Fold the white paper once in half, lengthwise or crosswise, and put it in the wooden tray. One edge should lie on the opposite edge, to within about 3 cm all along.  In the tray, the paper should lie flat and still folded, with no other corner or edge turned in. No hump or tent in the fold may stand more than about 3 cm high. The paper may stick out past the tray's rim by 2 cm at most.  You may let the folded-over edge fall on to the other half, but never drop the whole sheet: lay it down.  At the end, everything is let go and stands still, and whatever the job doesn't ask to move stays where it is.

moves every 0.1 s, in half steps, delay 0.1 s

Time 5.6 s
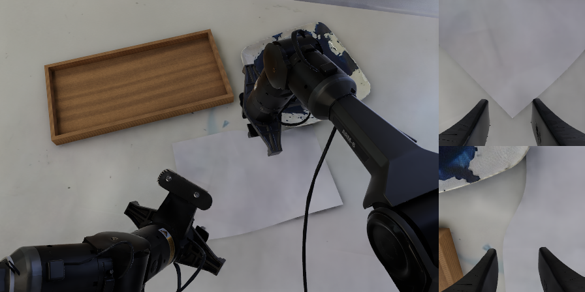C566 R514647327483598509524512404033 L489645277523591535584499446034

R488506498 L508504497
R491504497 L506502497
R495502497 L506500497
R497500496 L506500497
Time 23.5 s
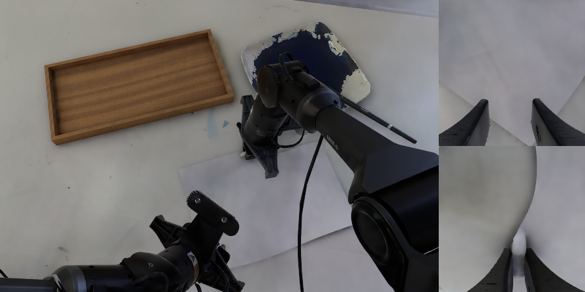C566 R515659318485599493525497403008 L497650272526590534579501438034

R509492521
R510492515
R510492513
R510490513
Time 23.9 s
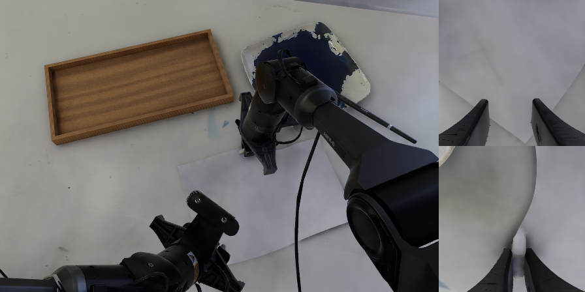C566 R515659319485599493525496403008 L497650272526590534579501438034

R510490513
R510492511
R507494505
R502496502
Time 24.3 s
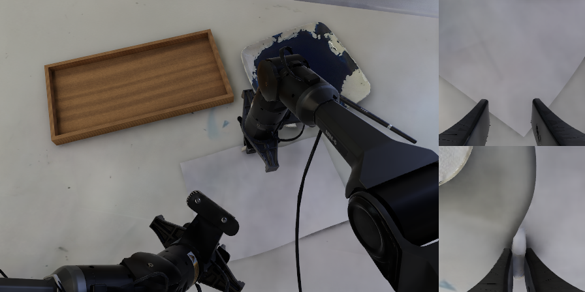C566 R516659320486599494524497403008 L497650272526590534579501438034

hold
R498496500
hold
hold
hold
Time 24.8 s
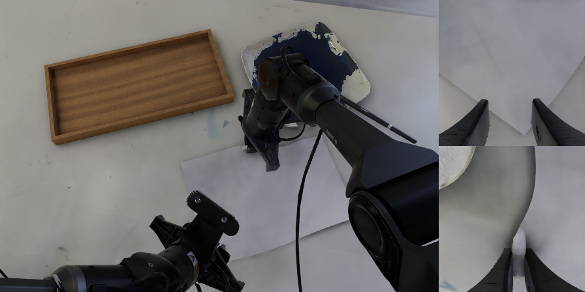C566 R516658320486599494524497403008 L497650272526590534579501438034

hold
R498482498504496499492 L512510498
R500466498508494501492 L523520495
R501444492512494502492 L526530498
R504432483515496504492 L529532502
R506432473519496505492 L521534503
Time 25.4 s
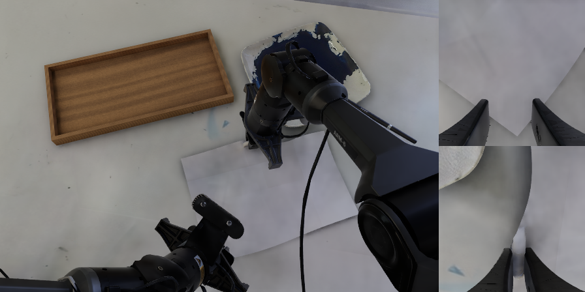C566 R517651320485599499524502403008 L499654271526591534578501438034

R505434469523496505492 L514536502
R505444465525496506492 L509536503
R505456465525498506492 L505534503
R504468469523498507492 L500532502
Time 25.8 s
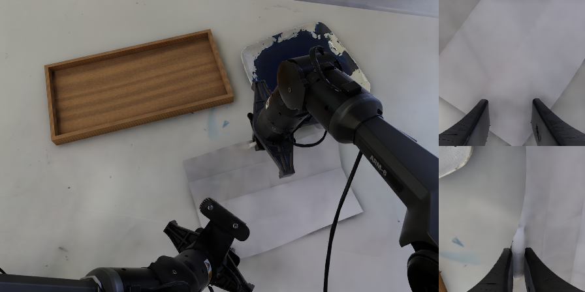C566 R519640313483598509525514404008 L502658271527590534578500438034

R502478473521498505492 L496522503
R501486478519498505492 L494514503
R501490480515498504492 L492514503
R500492484513498504492 L492514503
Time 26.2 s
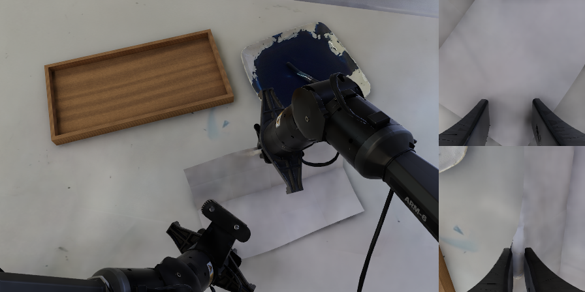C566 R520637309480596518525523406008 L502660271528590534578499438034

R500492486513498504492 L492514503
R500494486513498504492 L492512503
R500494486512500502492 L492512501
R498494486510498502492 L494510501
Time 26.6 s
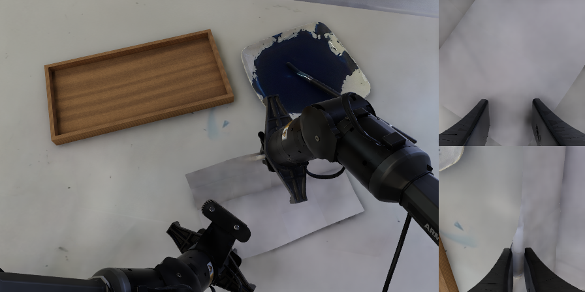C566 R521636306479595523524528407008 L502660271528590534578499438034

R497496492509498503492 L494510499
R497498496506498501492 L494510499
R496500501 L494510501
R496500501 L494510501
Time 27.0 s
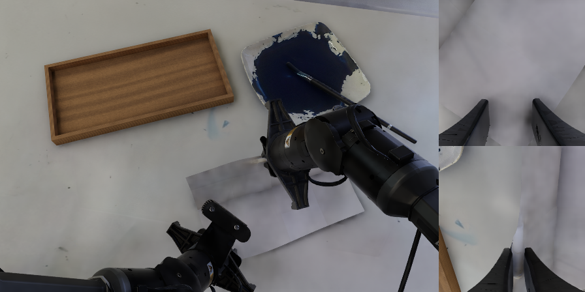C566 R521635305479594525524530408008 L502660271528590534578499438034

R496500501 L494510501
R496500501 L494510499
R496500501 L494510499
L494510499
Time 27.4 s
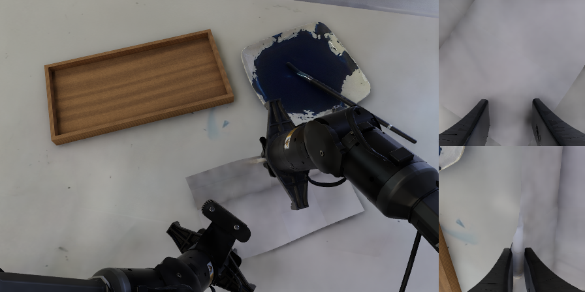C566 R521635305479594526524531408008 L502660271528590534578499438034

L494510501
L494510501
L494510501
L494510499
L494510499
L494510499
L494510501
R508498473511500504492 L494512501
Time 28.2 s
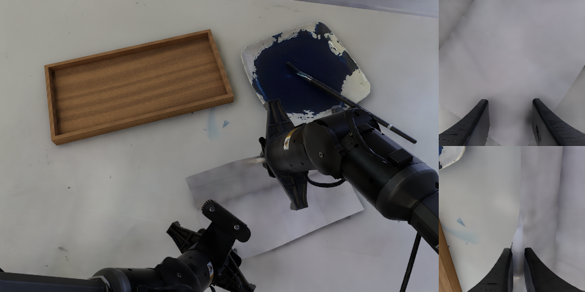C566 R521635305478594526524531408008 L502660271528590534578499438034

R516496443521500507492 L494514501
R513496452519500505492 L494514499
R513502450519500505492 L494514499
R516506443521500507492 L492514499
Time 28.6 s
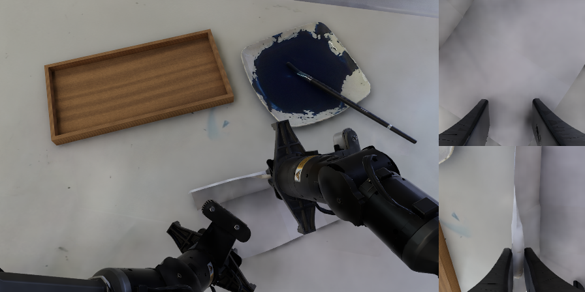C566 R523635296476590536524541412008 L502660271528589535578499438034

R513508452517502506492 L492514499
R515518451515502506492 L492514499
R516526447513500506492 L492514499
R514524457511500504492 L492514499
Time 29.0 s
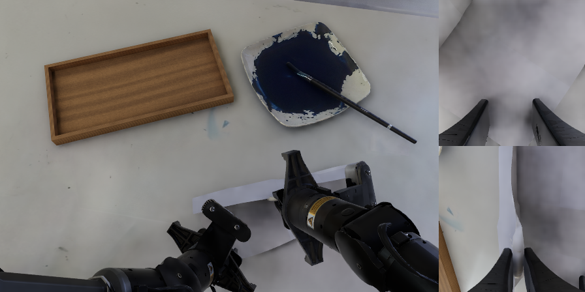C566 R526637286473586544523550417008 L502660271528589535578499438034

R512534456503500504492 L492514499
R511542454 L491514497
R511534464 L492514499
R509538468492500499492 L484492486498500502500
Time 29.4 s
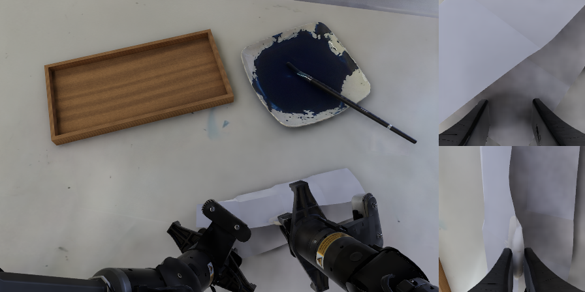C566 R528643279471584546522552417008 L503660271529589535578499438034

R511544466485500494492 L476470475500500500500
R513556464476500489492 L463462455
R515566463470502486492 L455458440500496502500
R512550474476502489492 L468466462
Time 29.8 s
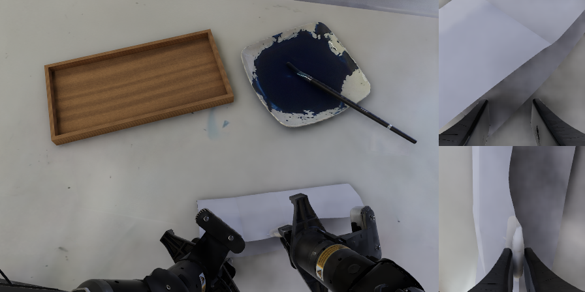C566 R528649275473588539524545414008 L498657264528590533577500436034

R510530482485502494518 L484464476
R506516489491502495518 L495458482
R522488499493510497513 L506454485502504498500
R535462507493518497500 L514454488502508500500
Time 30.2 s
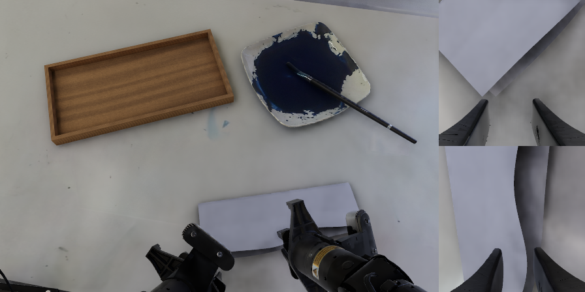C566 R529651273475590536524542412025 L495654260526591533578501437034

R534456511493518497500 L521460493502508498500
R546454513496522499500 L536458501500518500500
R559454516498528500500 L552456507499526504500
R548466511498524500500 L545462505500524502500
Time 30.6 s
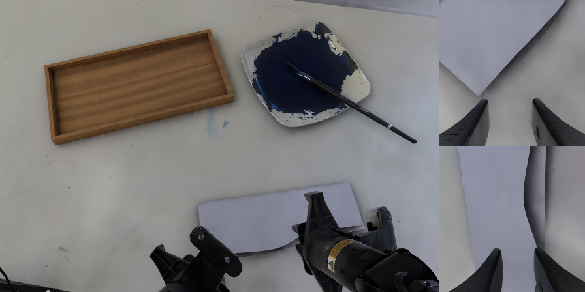C566 R537644275480591537514540410025 L499650259527591530572502430034

R554470508500526502500 L546468511501526506500
R564468511502532502500 L551470515499530508500
R554472508502526502500 L544472512499526508500
R558472508502528502500 L549474517499528504500
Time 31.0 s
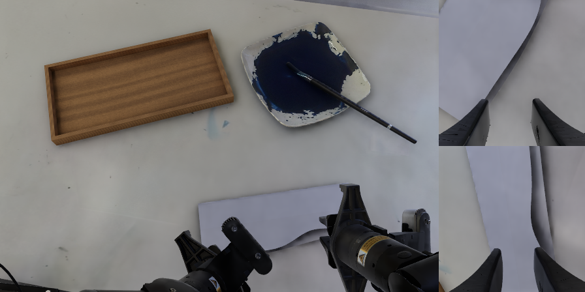C566 R546639277485590542501542409025 L507647262527593525560504420034

R566468510504532501500 L558476522499532504500
R554472508504528501500 L549476519500528502500
R554472508504528501500 L552476521500528500500
R554472508504528501500 L552478521498526500500
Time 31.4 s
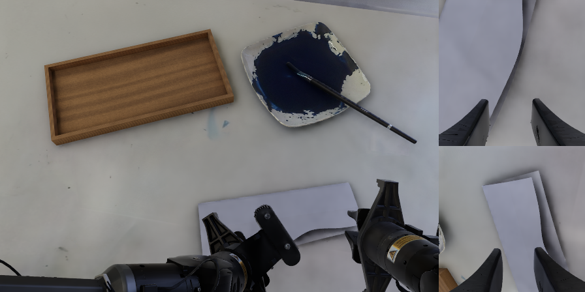C566 R555635278492588547487546412025 L514646265527594521547506412034

R556472510504528501500 L554478520498526500500
R537480507502518502500 L536478513498518498500
R531482505502516500500 L530478510500514498500
R527482504502514502500 L529478508500514498500
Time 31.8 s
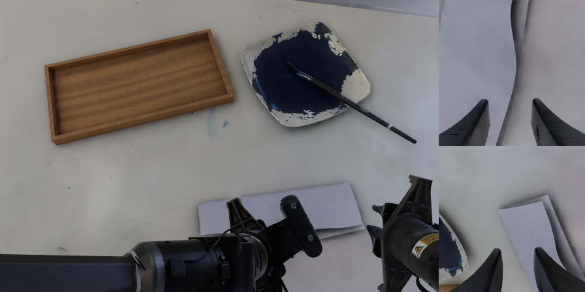C566 R562632279498587550477548415025 L520645268528595517537506407034

R529482504502516502500 L530478510500514498500
R527484504502514500500 L527478508499512496500
R521486505500512502500 L525478506499510496500
R521486503500512502500 L523478507499508496500
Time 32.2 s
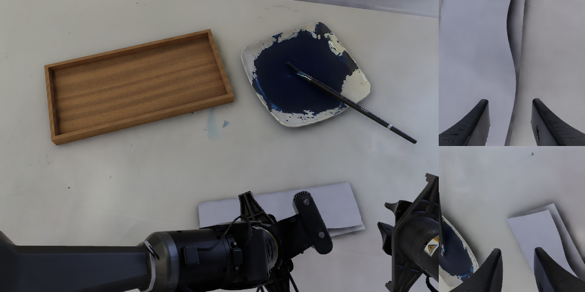C566 R566630280501586551472549418025 L523645270528595515530506405034

R521486503500510502500 L523478507497508496500
R519488503500510502500 L521478507497508496500
R515488504502508502500 L519478505499508496500
R509492503500506502500 L514478502
